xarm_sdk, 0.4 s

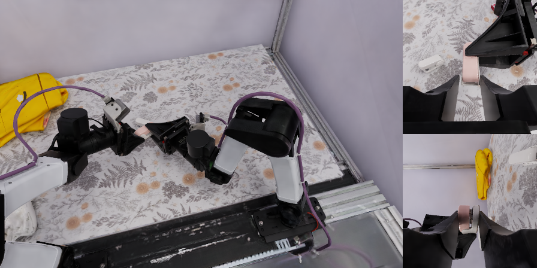R 318 24 137, 89 47 -2, -1 -1 -100, 31. L 304 70 141, 43 -84 -34, -88 -47 2, 34. Camera -194 5 795, 56 -15 -81, -25 -97 0
right.set_servo_cartesian([318.5, 24.2, 136.7, -91.1, -0.3, -62.3])
right.set_gripper_position(291)
left.set_servo_cartesian([303.6, 70.1, 140.9, 176.9, -70.3, -59.3])
left.set_gripper_position(315)

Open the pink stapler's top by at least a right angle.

right.set_servo_cartesian([319.3, 23.4, 136.7, -91.1, -0.3, -62.4])
right.set_gripper_position(223)
left.set_servo_cartesian([302.3, 68.2, 141.0, 176.9, -70.3, -59.6])
left.set_gripper_position(160)
